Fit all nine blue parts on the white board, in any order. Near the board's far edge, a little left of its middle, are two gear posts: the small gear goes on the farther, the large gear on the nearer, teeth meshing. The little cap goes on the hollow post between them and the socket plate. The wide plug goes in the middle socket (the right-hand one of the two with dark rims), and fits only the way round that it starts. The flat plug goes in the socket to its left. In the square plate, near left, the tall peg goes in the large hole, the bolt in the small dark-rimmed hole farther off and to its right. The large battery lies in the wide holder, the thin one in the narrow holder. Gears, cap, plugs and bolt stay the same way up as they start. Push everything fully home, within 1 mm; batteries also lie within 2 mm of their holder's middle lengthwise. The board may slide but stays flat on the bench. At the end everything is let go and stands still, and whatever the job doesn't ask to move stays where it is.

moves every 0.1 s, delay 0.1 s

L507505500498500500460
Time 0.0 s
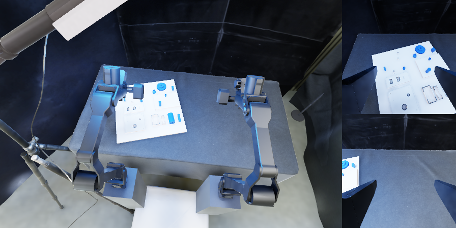C559 R573669376505564576600503491087 L452670385509564577599501488086

L514510500497499500460
L529520500493498499460
L539527501491497499480
L549536500488496499500
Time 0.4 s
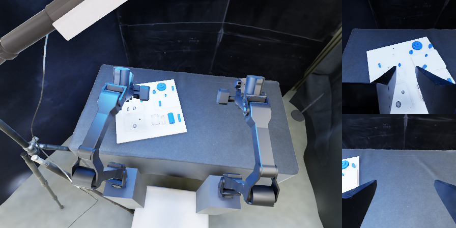C559 R573669376505564576600503491086 L461676385508569572599500489028

L554540500486496499500
L559544500483495498500
L560546500482495499500
L558547500481494499500
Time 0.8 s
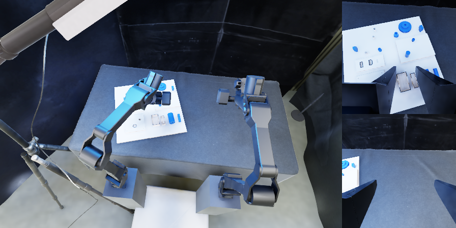C559 R573669376505564576600503491086 L483693384504583556600498495028

L554546500480495499500
L547544500480494498500
L542541499480494498500
L534537499480495499500
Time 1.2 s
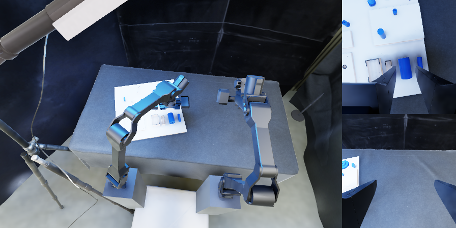C559 R573669376505564576600503491086 L503711382501595532600498503028

L527534499481495499500
L519529499483495499500
L514525499484496499500
L508519500490498499500
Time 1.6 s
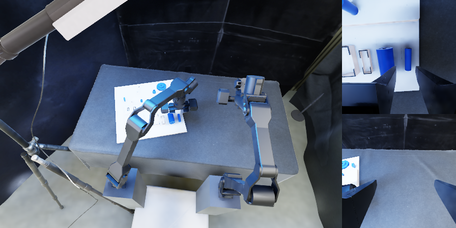C559 R573669376505564576600503491086 L513724381500600506599500511028

L505516500496499499500
L502511500
L501507500
L501502500
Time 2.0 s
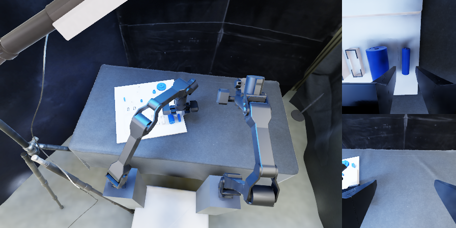C559 R573669376505564576600503491086 L515729381500600500599500512028

hold
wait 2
L501506501
L501511501
L501514501
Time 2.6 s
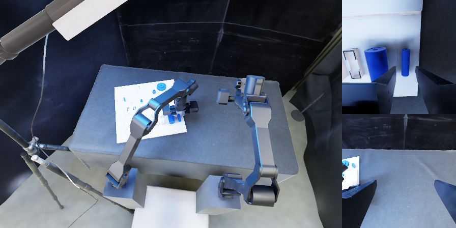C559 R573669376505564576600503491086 L515731381500600500599500512028

L501514500
L501510500
L500506500
L500502501
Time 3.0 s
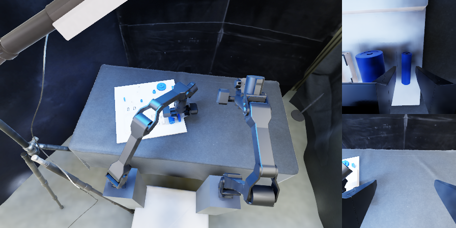C559 R573669376505564576600503491086 L515736381500600500599500512028

hold
hold
hold
L500500500501500500471
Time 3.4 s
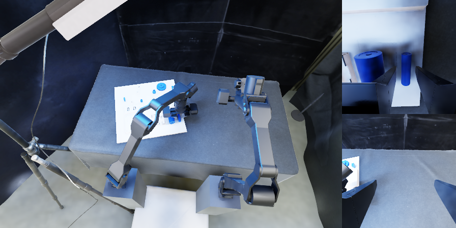C559 R573669376505564576600503491086 L515736381500600500599500512028

L500500500500500500471
L500500500500500500485
L500499500500500500490
L499501500500500500490
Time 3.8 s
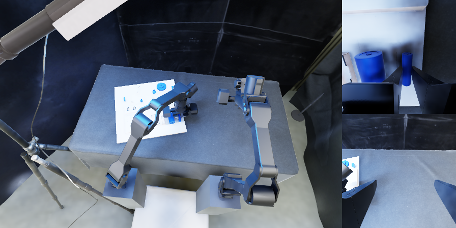C559 R573669376505564576600503491086 L515736381500600500599500512011

L500500500500500500490
L500492500
L500486500
L498471499
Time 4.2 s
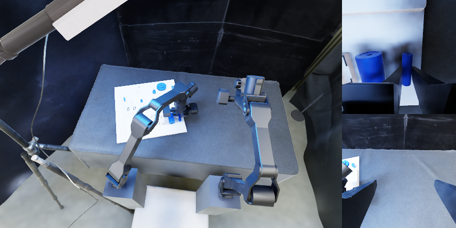C559 R573669376505564576600503491086 L515734382500600500599500512011

L495460498
L472470494501498500490
L448489489500497500490
L444504490500497500490
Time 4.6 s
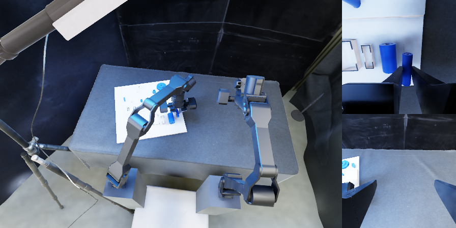C559 R573669376505564576600503491086 L508722380500600500599500514011

L451507491500498500490
L473517494
L490525498
L500521499
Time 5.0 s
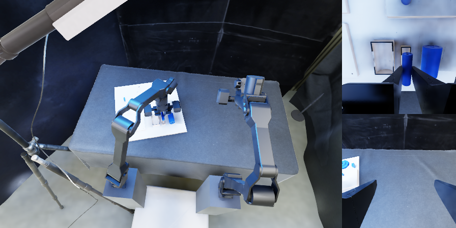C559 R573669376505564576600503491086 L492727378500600500599500517011

L500515500
L500507500
L500502500
hold
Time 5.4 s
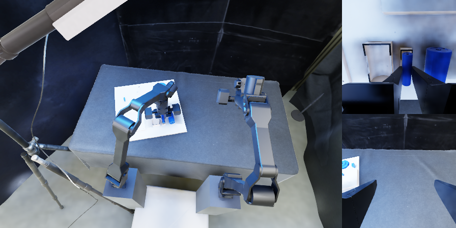C559 R573669376505564576600503491086 L492732377500600500599500516011

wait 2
L500502500500499500490
L500503500
L500504500
L500505500
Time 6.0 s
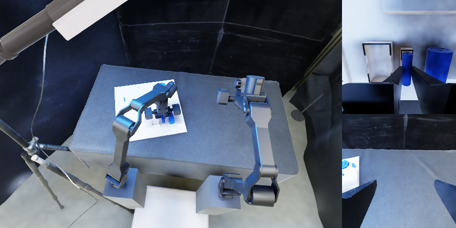C559 R573669376505564576600503491086 L492733377500600500599500517011

L500506500
L500507500
L500505500
hold
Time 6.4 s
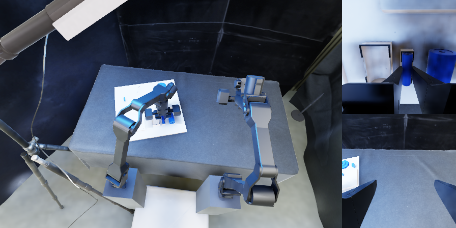C559 R573669376505564576600503491086 L492735377500600500599500517011

hold
hold
L500500499500499500519
L500500500500499500519
L500491500500500500517
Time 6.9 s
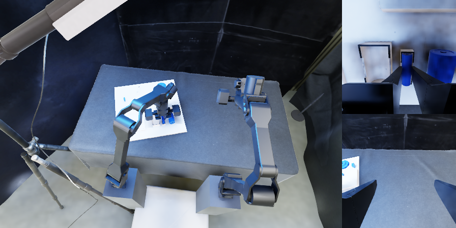C559 R573669376505564576600503491086 L492735377500600500598500518021

L500482500
L505470501
L511461502
L522480504
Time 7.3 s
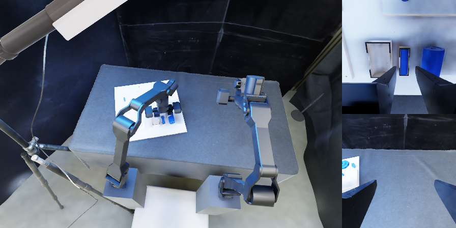C559 R573669376505564576600503491086 L494727378500600500598500517028

L530503506500499500500
L524513506
L514509504
L505504502
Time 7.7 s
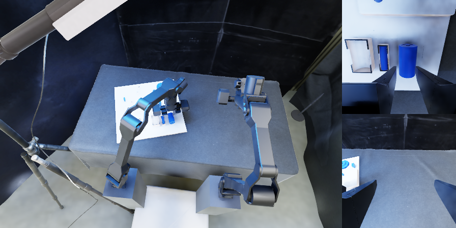C559 R573669376505564576600503491086 L503726379500600500598500518028

L502502501
hold
hold
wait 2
L500506500500499500520
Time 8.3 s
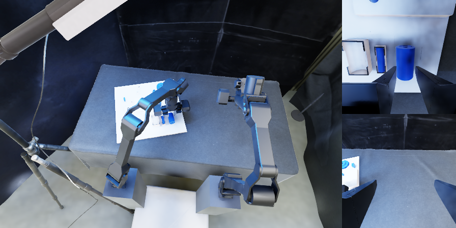C559 R573669376505564576600503491086 L504727380500600500598500518028

L500512500500499500520
L500515500500499500509
L500514500
L500510500
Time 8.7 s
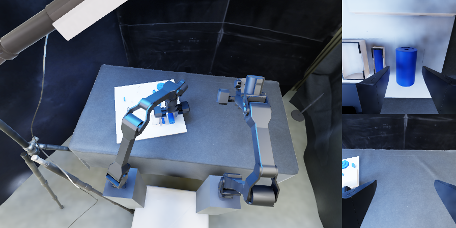C559 R573669376505564576600503491086 L504731380500600500598500519048

L500506500
L500503500
hold
hold
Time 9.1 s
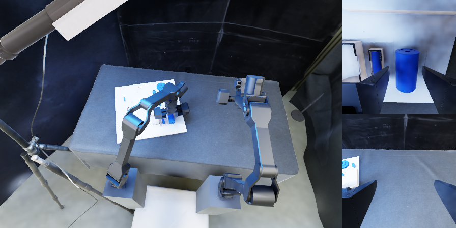C559 R573669376505564576600503491086 L504734380500600500598500519048

hold
L500499500500500500460
L500499500500500500460
L500499500500500499467
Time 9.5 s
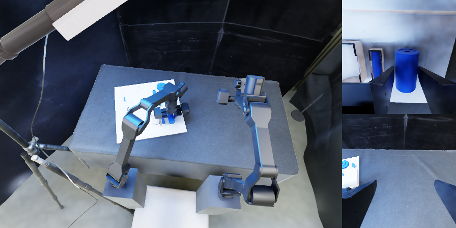C559 R573669376505564576600503491086 L504734380500600500598500519031

L500500500500500500472
L500500500500500500472
L500500500500500500472
L499494500
L499486499
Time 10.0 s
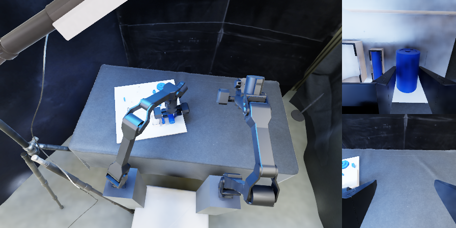C559 R573669376505564576600503491086 L504733380500600500598500519029

L483480498
L467477495500501500490
L456484494
L454490493501501500490
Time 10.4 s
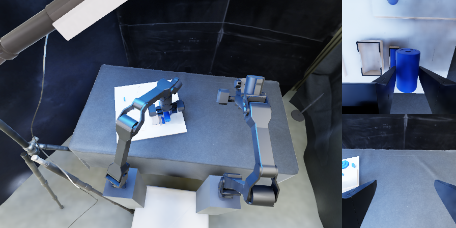C559 R573669376505564576600503491086 L495726379500600500598500519029

L463500493
L473505496500501500490
L488509498
L496510500
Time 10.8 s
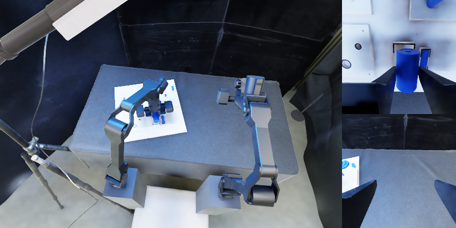C559 R573669376505564576600503491086 L482726377500600500598500518029

L501506500
L500503499
hold
hold
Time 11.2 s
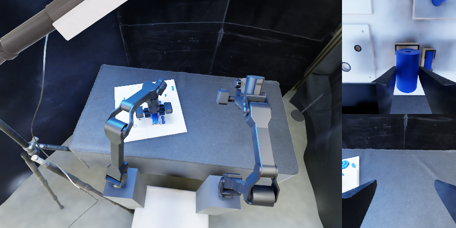C559 R573669376505564576600503491086 L481728377500600500598500518029

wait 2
L500501501
L501503501
L501504501
L500505501
L500506500
L500507500
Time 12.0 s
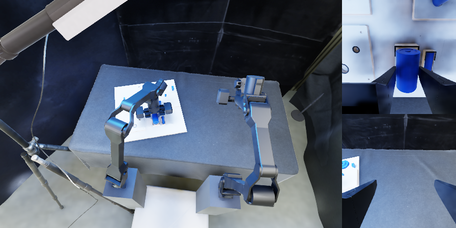C559 R573669376505564576600503491086 L481729377500600500598500518029

L500508500
L500507500
L500507500
L500506500
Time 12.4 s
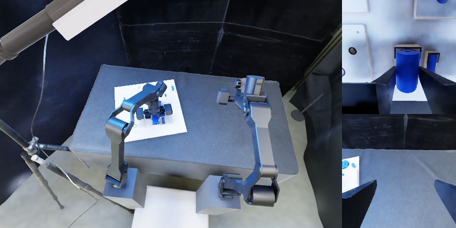C559 R573669376505564576600503491086 L481732377500600500598500518029

L500503501
hold
hold
hold
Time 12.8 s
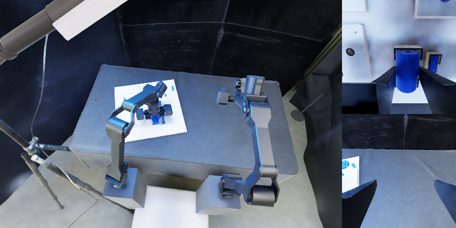C559 R573669376505564576600503491086 L481733377500600500598500518029

L500500500500501500515
L500500500500501500515
L500492500500500500515
L500484499
L501469504502500501500
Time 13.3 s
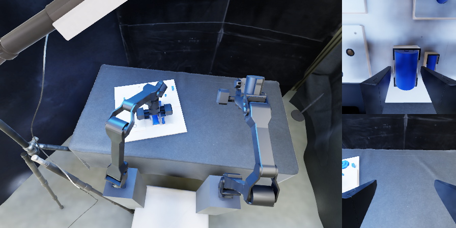C559 R573669376505564576600503491086 L482731377501600500598499517043

L502457510504500501500
L510468535509500502500
L516487555512500503500
L518498565514500503500
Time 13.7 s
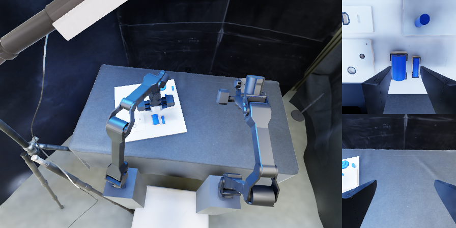C559 R573669376505564576600503491086 L484719386499600508598500517042

L518499565515500503500
L517500560515500503500
L515501555514499503500
L510511537511499503500
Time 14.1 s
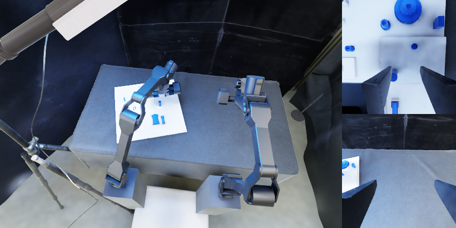C559 R573669376505564576600503491086 L493720411495596528598499518042

L506520521507500502500
L503521508503500501500
L501515502
L500507500
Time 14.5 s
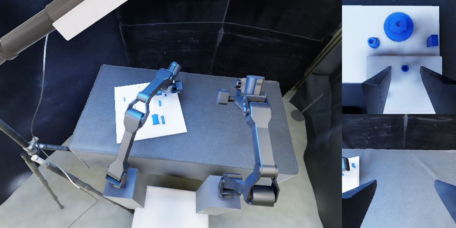C559 R573669376505564576600503491086 L495727419494593537598500518042

L499503500
hold
hold
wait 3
L500504500500501500486
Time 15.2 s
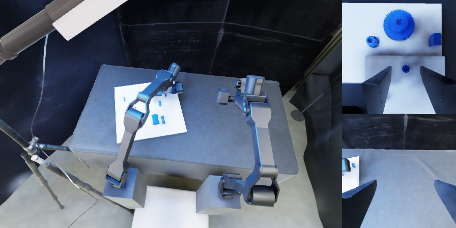C559 R573669376505564576600503491086 L495728419493593537598500518042

L500509501500501500486
L500511501
L501511501500500500507
L500508501
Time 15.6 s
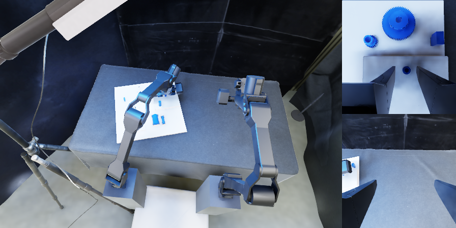C559 R573669376505564576600503491086 L495731419494593537598500517029

L500505500
L500503500
hold
hold
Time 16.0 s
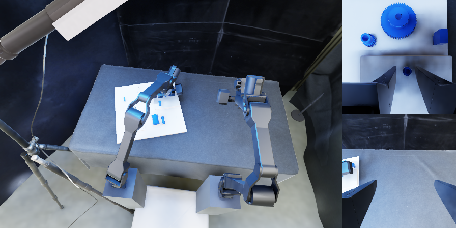C559 R573669376505564576600503491086 L495733419494593537598500517028

hold
L500500500500500500472
L500500500500500500472
L500500500500500500486
L501500500500500500491
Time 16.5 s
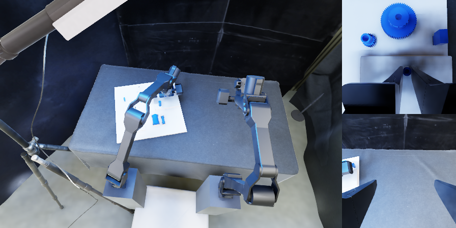C559 R573669376505564576600503491086 L495733419494593537598500517009

L500501500500500500491
L500500500500500500491
L500495500
L500490499
L499478499
L499470499
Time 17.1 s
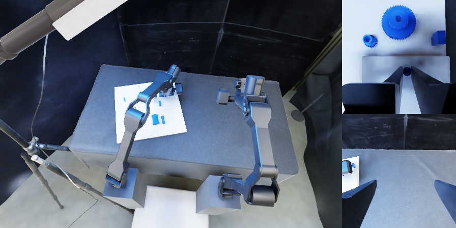C559 R573669376505564576600503491086 L495730419493593537598500517009

L490470488500500500491
L479478476498500501491
L467496462497500502491
L460508454497500501491
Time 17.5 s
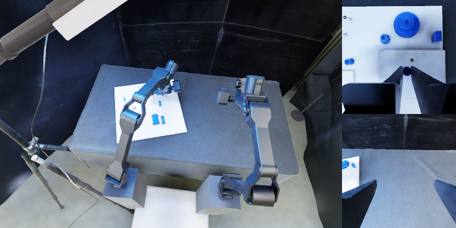C559 R573669376505564576600503491086 L489720413493593535599501517009

L459515453496500501491
L461514455496500501491
L466511460496500502491
L469511464496500502491
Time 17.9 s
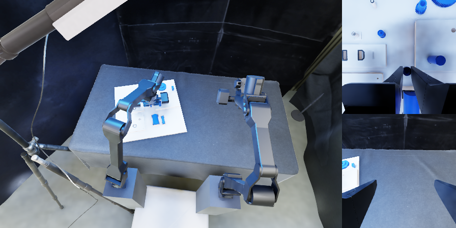C559 R573669376505564576600503491086 L473725395491595530598504517009

L474509469496500501491
L477508473496500501491
L482506479497500501491
L485505483498500501491
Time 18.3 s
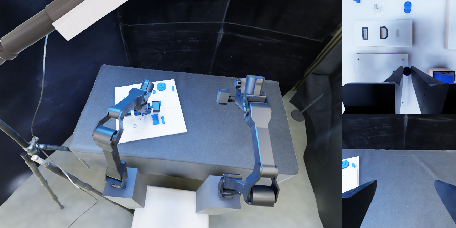C559 R573669376505564576600503491086 L462728383489596525598507517009

L491505490
L496506496499500501491
L499504499
hold
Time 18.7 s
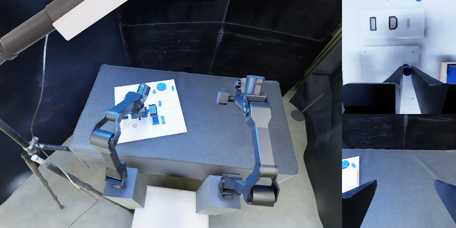C559 R573669376505564576600503491086 L459730380488596524598508517009

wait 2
L500502500
L499503501
L500503500
L500503500
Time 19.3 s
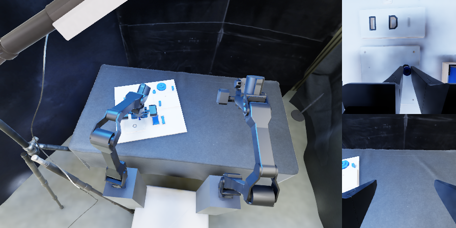C559 R573669376505564576600503491086 L459730380488596523598508517009

L500502501
L501502502
L501501501505500499491
L500501500509500497491
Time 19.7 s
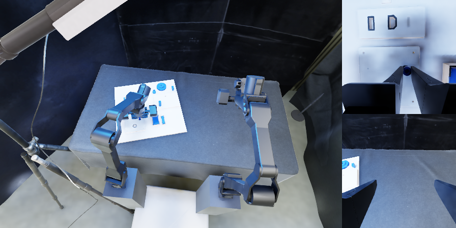C559 R573669376505564576600503491086 L459731380488596524598508517009

L499502499510500496491
L499502498510500496491
L500504499506500498491
L500505500
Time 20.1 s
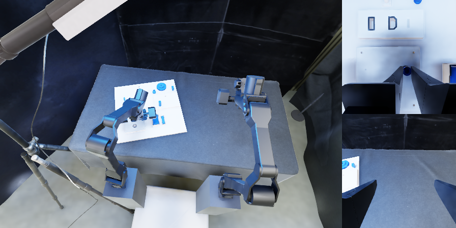C559 R573669376505564576600503491086 L459732380493593536599501517009

L500503500
hold
hold
hold
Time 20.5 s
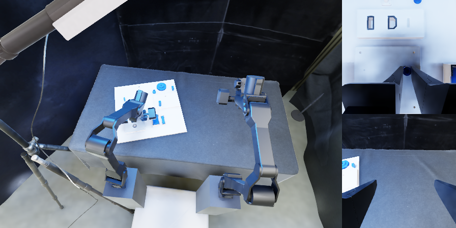C559 R573669376505564576600503491086 L459733380493593537599500517009

L500499500500500500524
L500498500500500500524
L500491500500500500521
L500485500
L509474508497500499500
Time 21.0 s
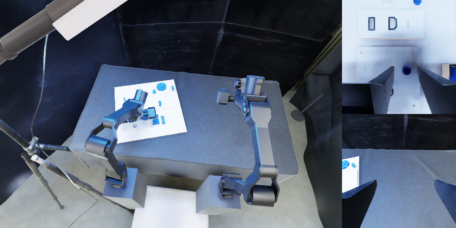C559 R573669376505564576600503491086 L459731380493593537599500517033

L518467515495500499500
L533476528495500498500
L543491537494500498500
L544498538494500498500
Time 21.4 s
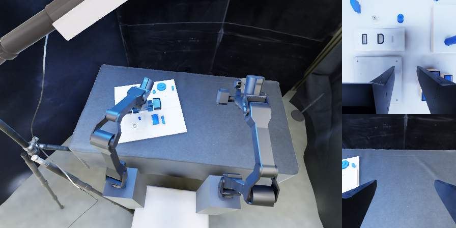C559 R573669376505564576600503491086 L468721388494595531599501517032

L539499533494500498500
L530501526494499498500
L525501521494500498500
L516502514494500499500
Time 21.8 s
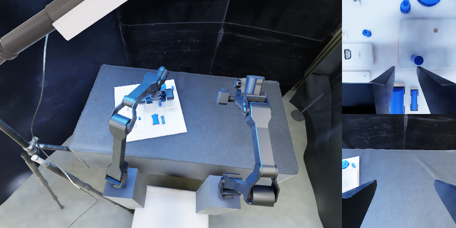C559 R573669376505564576600503491086 L483722400496597523599500517032

L511503509495500499500
L505502504
L501501501
hold
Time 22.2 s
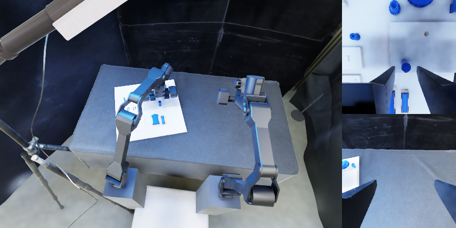C559 R573669376505564576600503491086 L487723403497598517599500517032

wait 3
L501507500
L501514500
L501517500
L501516501
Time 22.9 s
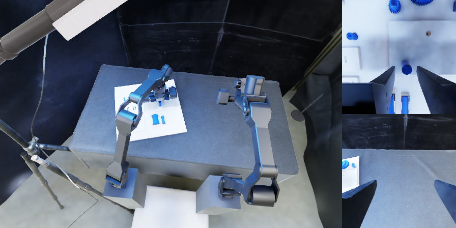C559 R573669376505564576600503491086 L487726403497598517599500517032

L500512500
L500507500
L500503500
hold
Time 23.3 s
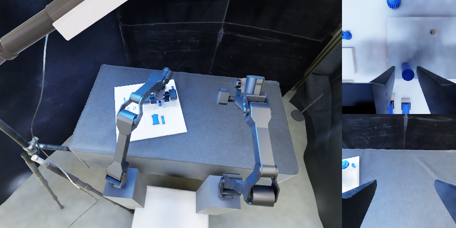C559 R573669376505564576600503491086 L487730403497598517599500517032

hold
hold
hold
L500500500500500500468
L500500499500500500468
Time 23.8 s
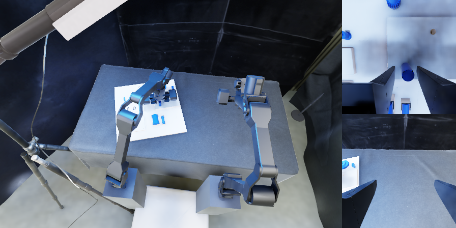C559 R573669376505564576600503491086 L487730403497598517599500517025

L500500500500500500482
L500500500500500500488
L501500500500500500488
L500500500500500500488
L500495500
L500490499
